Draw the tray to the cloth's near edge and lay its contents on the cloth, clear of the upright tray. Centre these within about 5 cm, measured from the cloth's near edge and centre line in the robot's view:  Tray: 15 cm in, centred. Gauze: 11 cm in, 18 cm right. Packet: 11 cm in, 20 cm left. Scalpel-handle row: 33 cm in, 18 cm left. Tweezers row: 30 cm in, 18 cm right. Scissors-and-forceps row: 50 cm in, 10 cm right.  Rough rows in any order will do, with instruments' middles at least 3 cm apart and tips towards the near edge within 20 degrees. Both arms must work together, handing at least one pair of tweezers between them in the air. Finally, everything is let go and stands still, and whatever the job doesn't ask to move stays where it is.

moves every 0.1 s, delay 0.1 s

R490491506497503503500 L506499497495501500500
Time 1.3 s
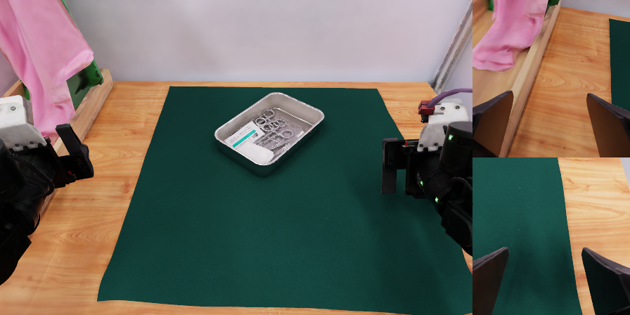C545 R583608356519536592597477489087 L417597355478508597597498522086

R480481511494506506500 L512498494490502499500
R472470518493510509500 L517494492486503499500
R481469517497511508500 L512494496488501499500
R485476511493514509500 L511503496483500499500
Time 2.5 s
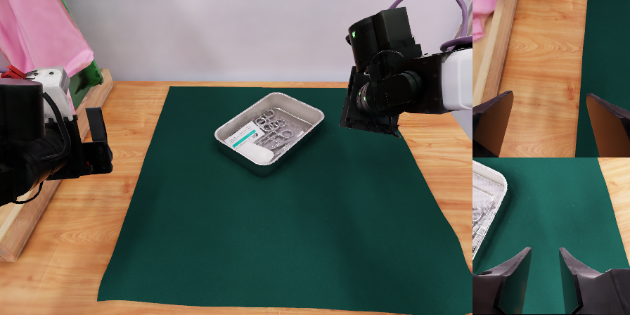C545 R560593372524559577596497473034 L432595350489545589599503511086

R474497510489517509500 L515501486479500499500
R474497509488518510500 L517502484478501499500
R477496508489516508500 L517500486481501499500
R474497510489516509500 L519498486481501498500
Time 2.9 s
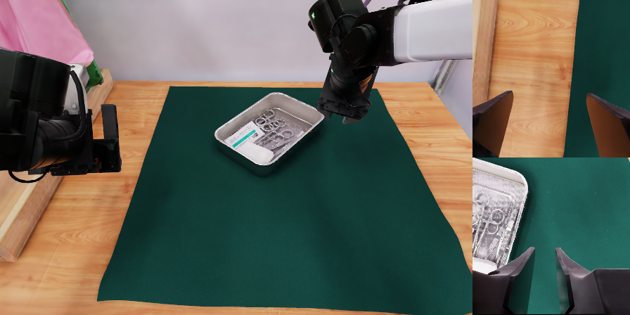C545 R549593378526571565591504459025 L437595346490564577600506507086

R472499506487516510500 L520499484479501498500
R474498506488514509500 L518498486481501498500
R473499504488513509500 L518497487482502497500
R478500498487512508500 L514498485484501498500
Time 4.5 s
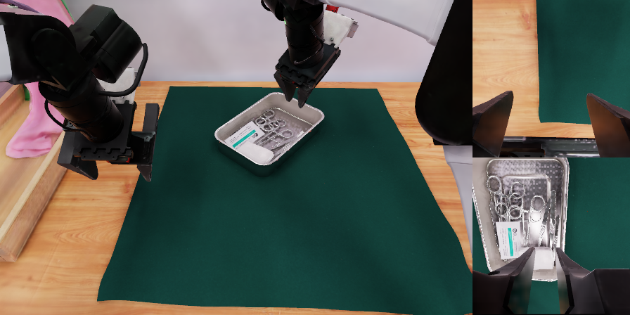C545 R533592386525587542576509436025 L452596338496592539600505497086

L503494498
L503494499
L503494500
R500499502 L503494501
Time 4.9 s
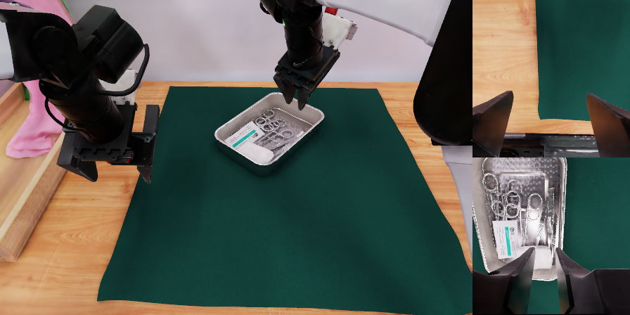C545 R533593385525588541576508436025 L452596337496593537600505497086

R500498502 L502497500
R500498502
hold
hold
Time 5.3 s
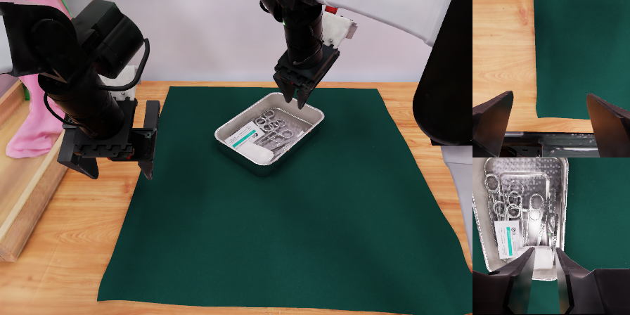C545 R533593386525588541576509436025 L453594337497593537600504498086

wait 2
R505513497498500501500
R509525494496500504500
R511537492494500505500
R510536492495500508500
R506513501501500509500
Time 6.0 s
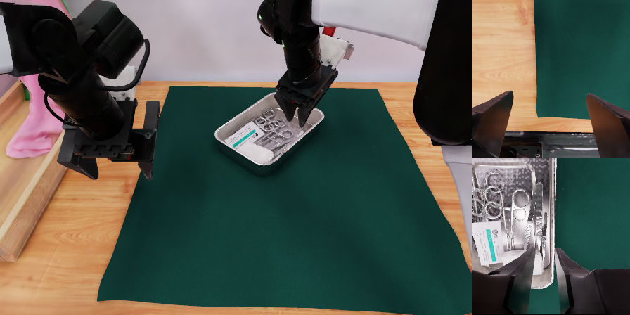C545 R535604382526591533576502435025 L453594337497593537600504498086

R502507505504499508500
R498502507506498507500
R498500505506498506500
R499501504505498505500
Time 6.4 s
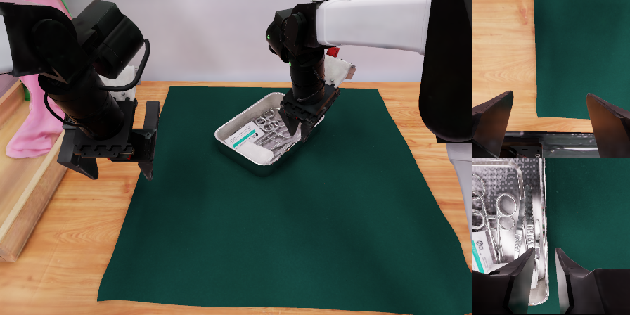C545 R537612381523592531575503434025 L453594337497593537600504498086

R499500505505499505500
R499499505505499504500
R500498504504499504500
R501497503503499504500
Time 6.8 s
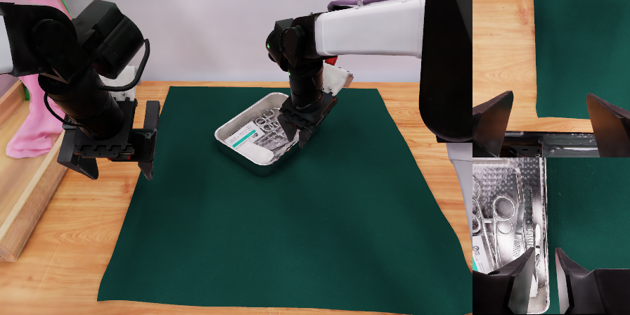C545 R536616382522592532575505434025 L453594337497593537600504498086

R501498503503499504500
R501500502503499503500
R502502501502499503500
R502501501502499503500
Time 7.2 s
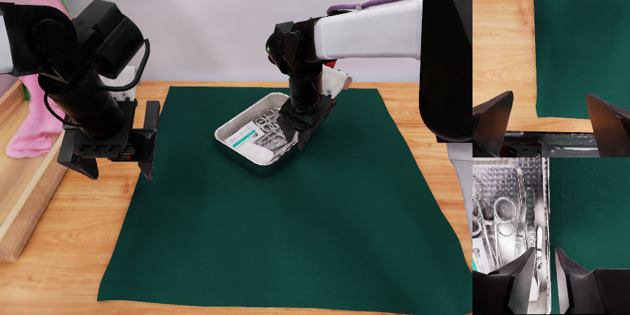C545 R536618382522592533575506434025 L453594337497593537600504498086

R502499501502499503500
R502498501502499503500
R503497500501499503500
R503496500501499502500
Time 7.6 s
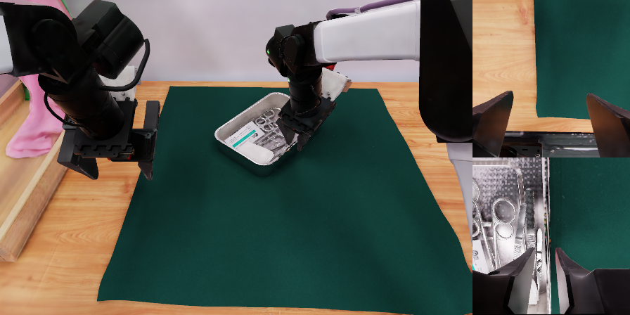C545 R536619382521592534575507434025 L453594337497593537600504498086

R503496500
R503496500
R503495500
R502493501
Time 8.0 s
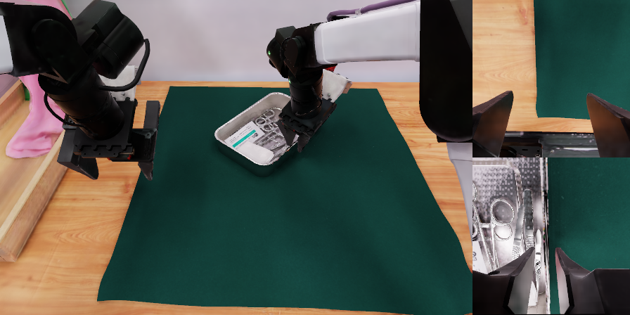C545 R536620382521592533575506434025 L453594337497593537600504498086

R499491502502499502500
R498491502503499502500
R498494501
hold
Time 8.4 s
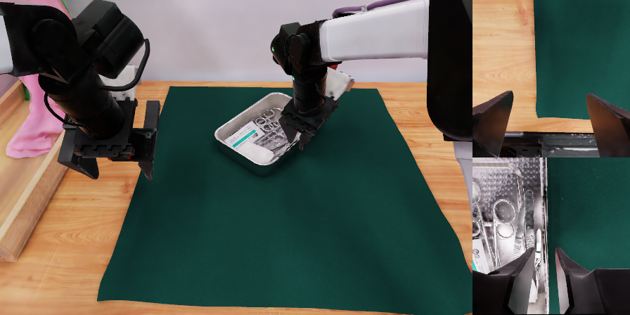C545 R536618382519592534575509435025 L453594337497593537600504498086

R500502500
R500504499
R500504499
R500504499
R500504499
R500503499
R500503499
R500503499
R500503499
R500503499499500499495
R500503499499500499495
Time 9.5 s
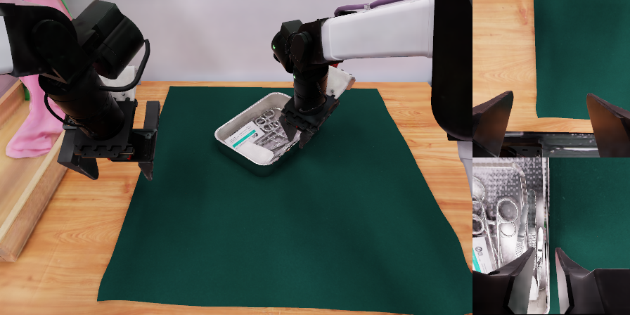C545 R536617382518592536576510435024 L453594337497593537600504498086

R500503499499500499490
R500503500499500499490
R501503500499500499491
R501503500499500499493
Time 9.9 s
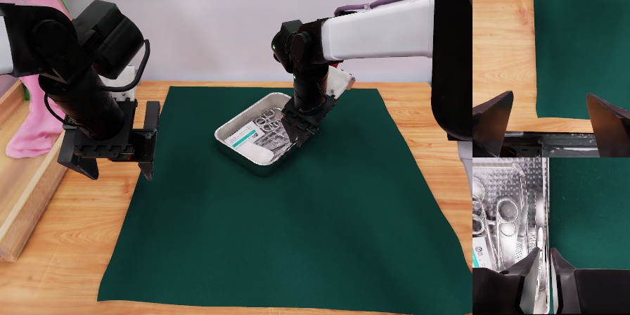C545 R536617382518592536576510435013 L453594337497593537600504498086

R501502500499500499495
R500502500499500500495
R499501502500500500495
hold
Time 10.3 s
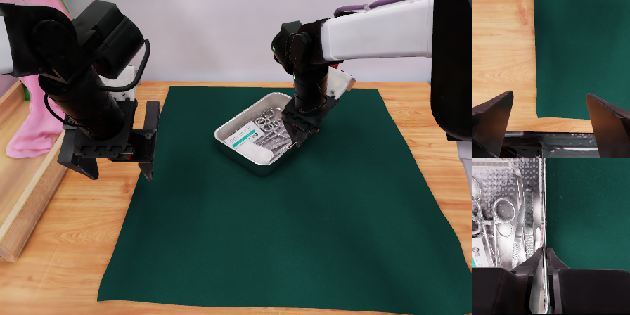C545 R537617382519592535576509435005 L453594337497593537600504498086

hold
R500501501500500500505
hold
hold
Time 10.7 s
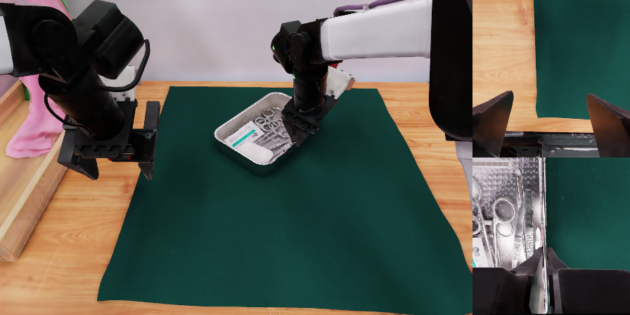C545 R536617382519592535576509435005 L453594337497593537600504498086

hold
R500501501500500500490
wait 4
R500500496500499500496
R500500492500497500496
R500500486500494500496
R501500480500492500496
R503500470499487500496
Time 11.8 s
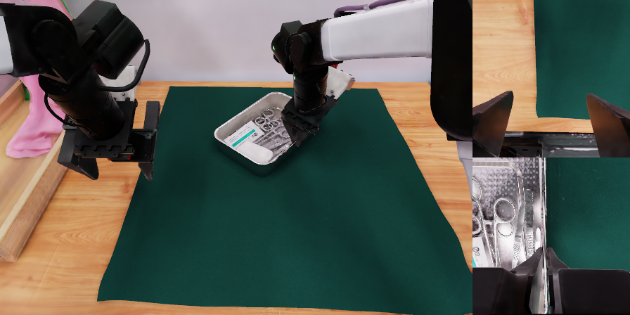C545 R536617382519592536576510436005 L453594337497593537600504498086

R503500459497484499496
R503500450496480499496
R501500445495478498496
R499500443494477499496
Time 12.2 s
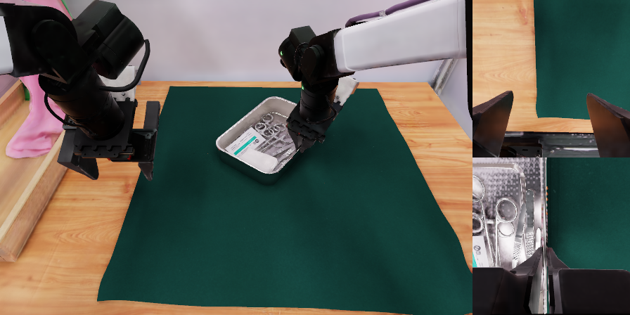C545 R537617378515590542581513443005 L453594337497593537600504498086

R498500444494476499496
R498500444494476500496
R498501444495476500496
R497501443495476501496
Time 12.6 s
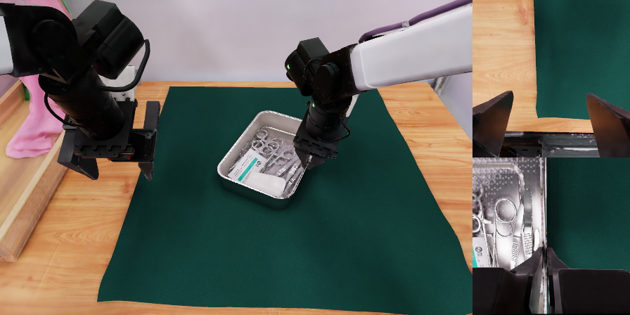C545 R538617366510590543590510457005 L453594337497593537600504498086

R497501444495476501496
R497501456494481501496
R497501459495483501496
R497501462495484501496
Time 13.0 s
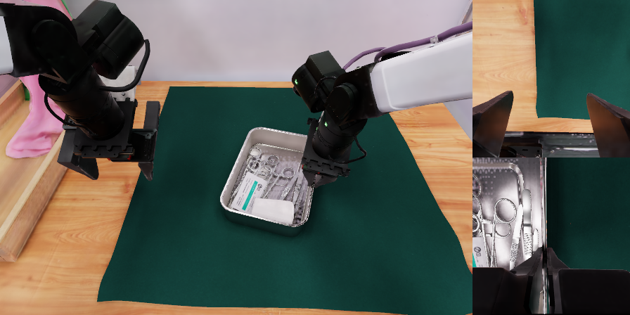C545 R537617354503590543596509475005 L453594337497593537600504498086

R498501464495486501496
R498501463495486501496
R498501466495487501496
R499501466495488501496
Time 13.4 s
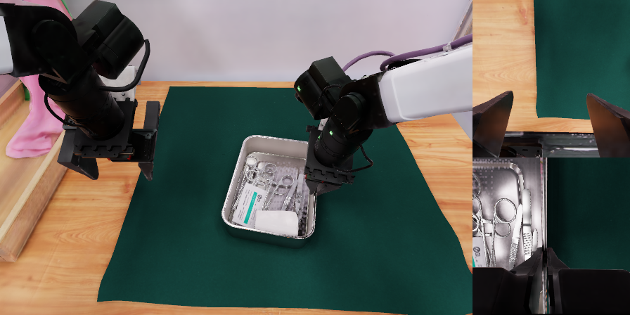C545 R536617349499590544598509484005 L453594337497593537600504498086

R499501470495490501496
R499501472495491501496
R499501472495491502496
R499501471495490502496
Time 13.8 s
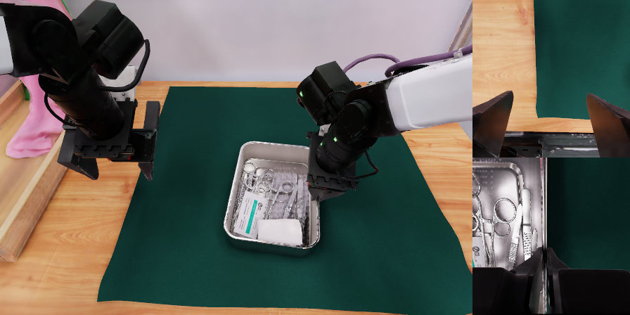C545 R536617346497590543599509488005 L453594337497593537600504498086

R499501470495490501496
R499501470495490501496
R499501473495492501496
R499501476495493501496
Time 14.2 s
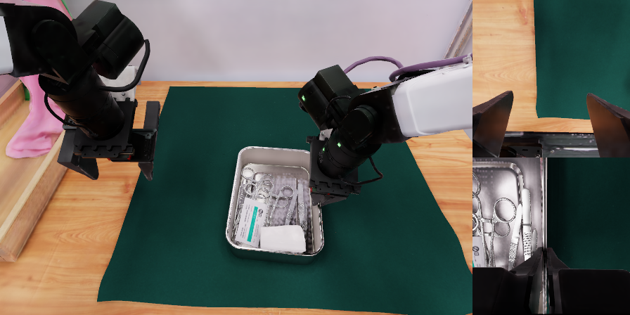C545 R536617343495590543599509493005 L453594337497593537600504498086

R499501479495494501496
R499501480495495501496
R499501480495495501496
R500501480495495501496
R500501481495495501496
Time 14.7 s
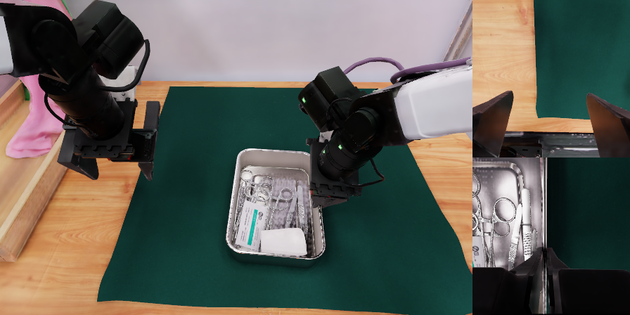C545 R536617342494590542600509495005 L453594337497593537600504498086

R500501485496496501496
R500501491497498501496
R501501496
hold
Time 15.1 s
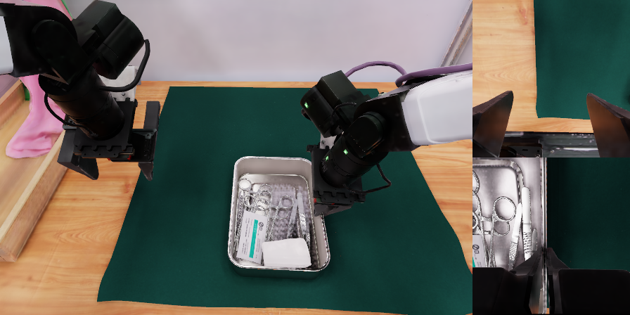C545 R535617338491592539600510499005 L453594337497593537600504498086

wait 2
R500501501500501500522
R500500501500501500522
R500500501500501500519
R500497509504502500500
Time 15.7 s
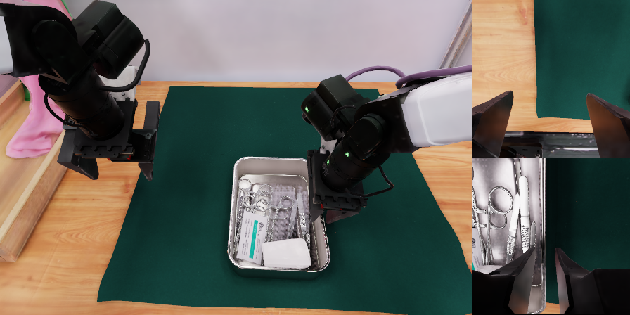C545 R535619335490593534599510500025 L453594337497593537600504498086

R499496512505502500500
R499496512505502500500
R499496512505502500500
R499496512505502500500
R499496510504502500500
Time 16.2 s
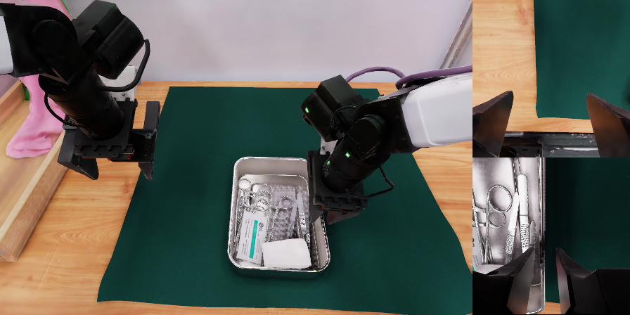C545 R535619335490593534599510500026 L453594337497593537600504498086

R499483507503501500500
R499470505
R492464495502499499540
R487463483502498498540
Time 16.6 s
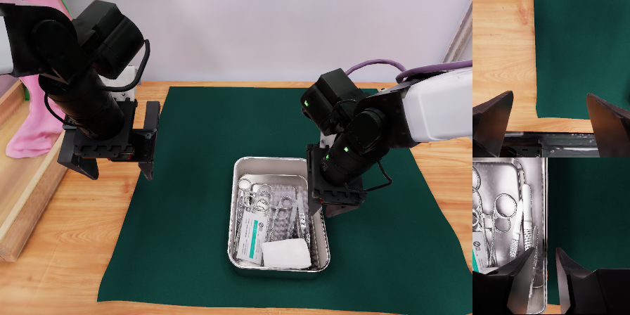C545 R535615338491592538599510500031 L453594337497593537600504498086

R481478467501497495540
R480491460499497493522
R483500462499499493518
R492502473499502494508
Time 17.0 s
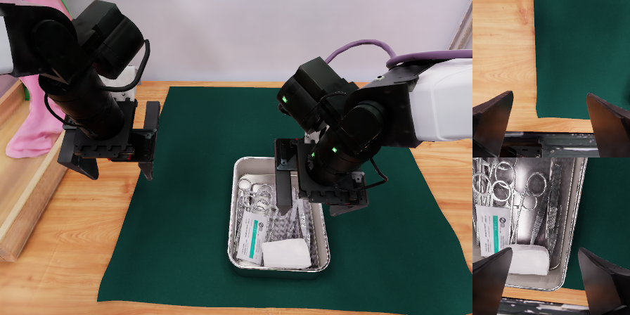C545 R526608331490591541599507507082 L453594337497593537600504498086

R496502479500503495500
R498503481500503495500
R498503480499502495500
R498504480499501495500
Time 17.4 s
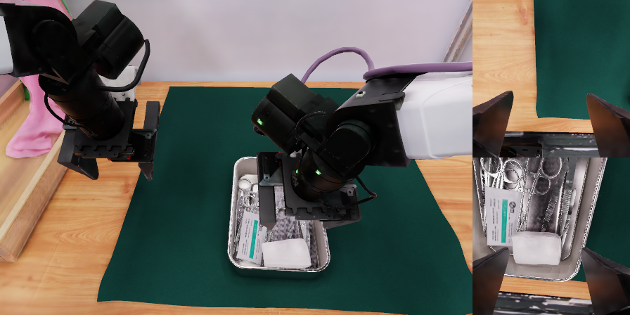C545 R522608325492590543600504509085 L453594337497593537600504498086

R501505483498502495500
R503505486499502495500
R503505487498502494500
R503506487498502494500
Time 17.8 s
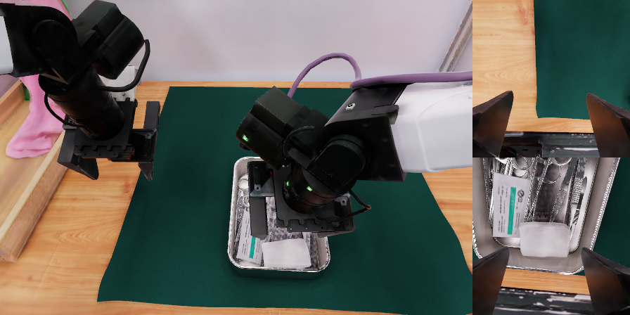C545 R519608322493590544599504509085 L453594337497593537600504498086

R503506487498501494500
R503505489498501495500
R504503492499501496500
R506503495498502496500
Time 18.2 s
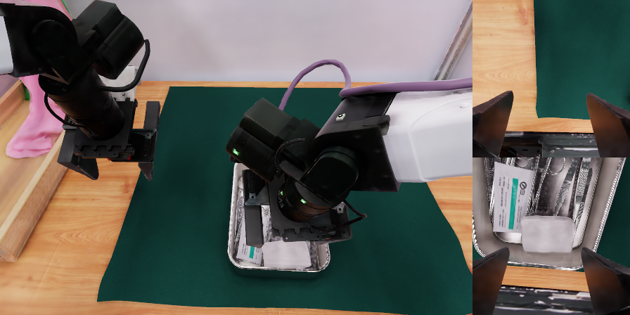C545 R518609319494590544599502510085 L453594337497593537600504498086

R507503496498502496500
R507503496498502496500
R507503496498501496500
R506502496498501496500
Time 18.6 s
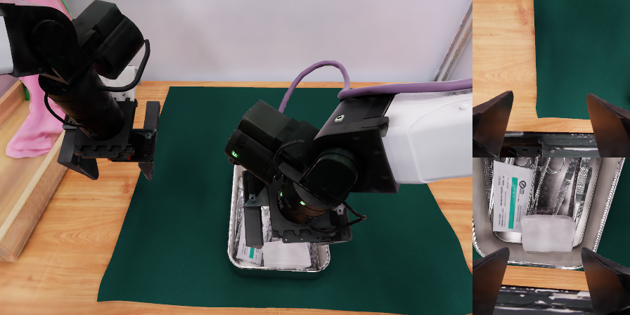C545 R518609319495590544600501509085 L453594337497593537600504498086

R504501497499500497500
R501500499
R499498500
R498498501
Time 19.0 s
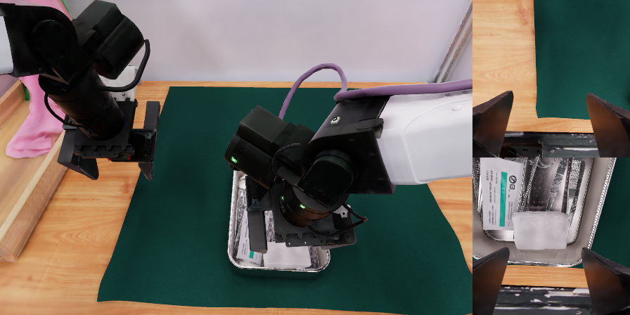C545 R520610317499591542600497509085 L453594337497593537600504498086

R498499501
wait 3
R499504501
R498508502500501501500
R497512503
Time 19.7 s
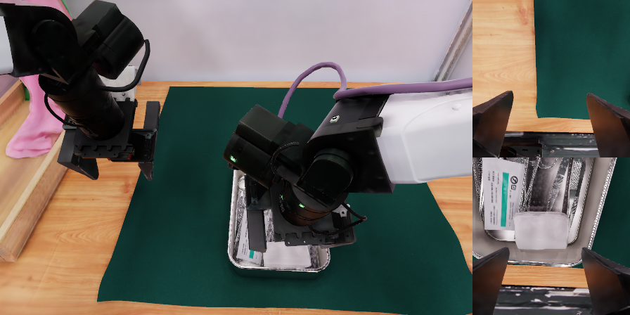C545 R520610318499590543600497509085 L453594337497593537600504498086

R497515503
R497517503500502501500
R499518503
R502516501
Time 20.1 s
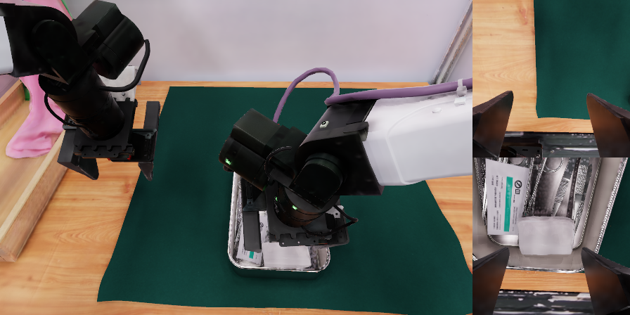C545 R518612319498590543600498508085 L453594337497593537600504498086

R503516500
R503514499
R504515499
R505515499
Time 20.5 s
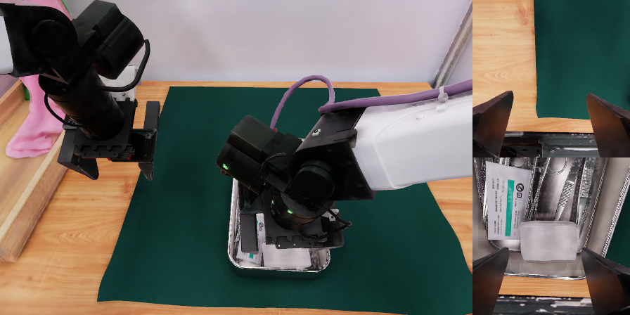C545 R517614319498590543600498508085 L453594337497593537600504498086

R505515499
R505515499
R505513498
R505511498
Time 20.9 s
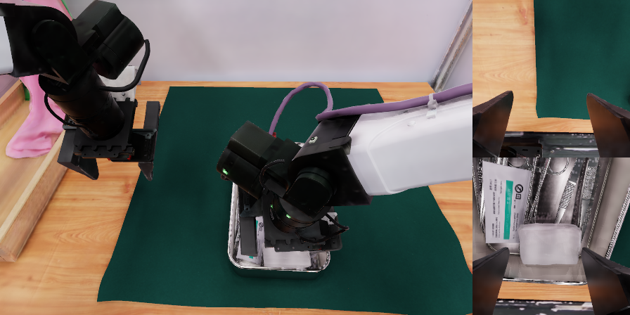C545 R517617319498590543600498508085 L453594337497593537600504498086

R505509498
R505508498
R506508498
R506508498
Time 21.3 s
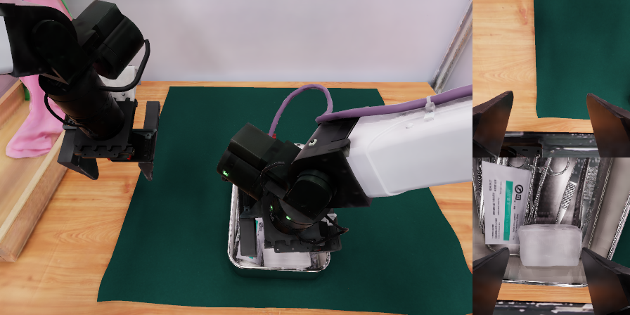C545 R517617319498590543600499508085 L453594337497593537600504498086

R505507498
R502504499
hold
hold
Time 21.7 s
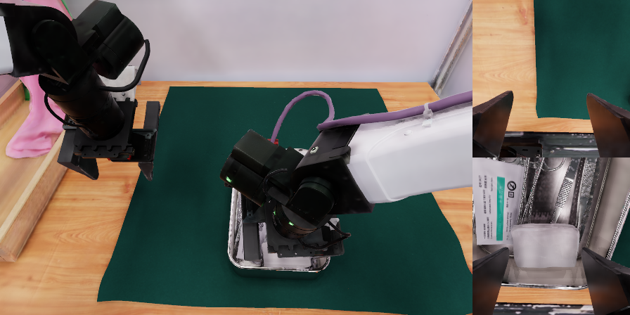C545 R518619318499590543600498508085 L453594337497593537600504498086

hold
R501501500500501500470
R501501500500501500470
R501501499500500500477
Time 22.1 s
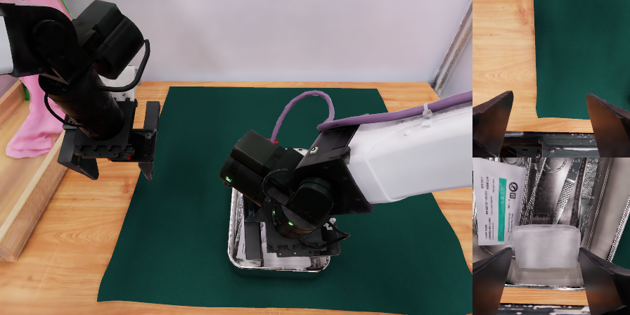C545 R518619319498590543600498508078 L453594337497593537600504498086

R501500500500500500492
R501500500500500500492
R500499500500500500492
R500496500
R500493500
R500485500
R500478500
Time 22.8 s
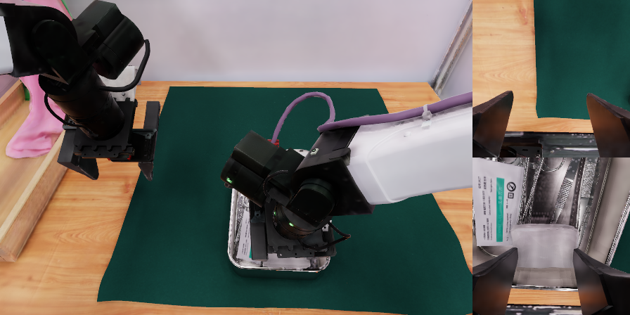C545 R518619318499590543600498507064 L453594337497593537600504498086

R499459500
R497441502
R496447502
R500464500
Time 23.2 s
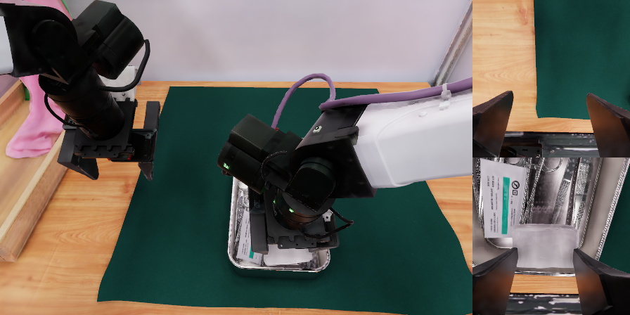C545 R517611319499590543600498507064 L453594337497593537600504498086

R506484496
R506492495498500497490
R503492498
R500491499
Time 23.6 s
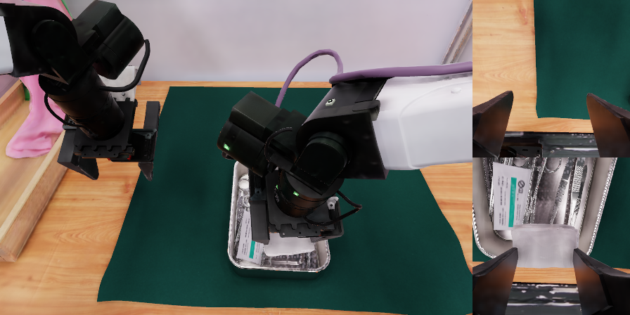C545 R518607319499590543600498507064 L453594337497593537600504498086

R498491501
R497492501
R498495501
R499497500
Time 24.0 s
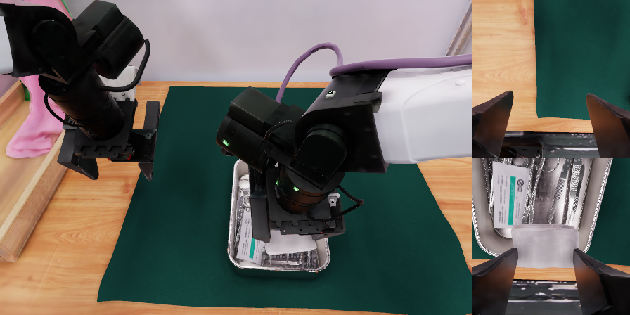C545 R518605319500591542600497507064 L453594337497593537600504498086

R499498500
R499498500
R498498501
R499499501
